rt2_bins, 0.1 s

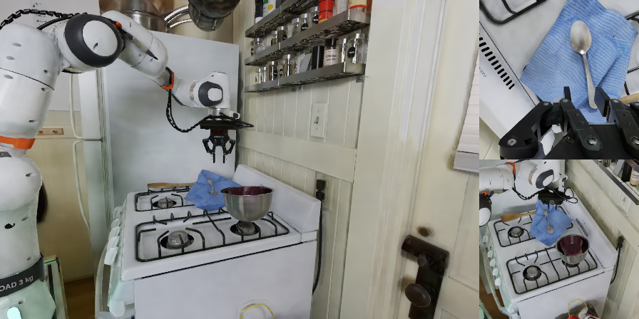R 654 166 174, 7 7 -100, -74 67 0, 36. Camera 76 -655 358, 63 75 -18, 77 -64 3

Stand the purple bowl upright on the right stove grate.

0 124 110 130 128 129 112 149
